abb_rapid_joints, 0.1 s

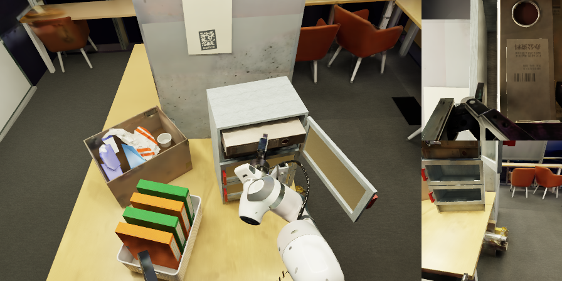R joints 11 6 2 -110 -137 144 52, 763 111 535, 98 -19 2, 2 -1 -100, 81. Camera 5 207 1389, 66 10 -74, 7 -99 -7
MoveAbsJ [11.1,6.4,1.8,-109.8,-137.2,144.1,51.6], vmax, fine, tool0;
g_MoveTo 81.4;

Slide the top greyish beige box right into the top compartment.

MoveAbsJ [10.7,-0.5,1.4,-118.4,-140.0,144.5,54.6], vmax, fine, tool0;
g_MoveTo 77.0;
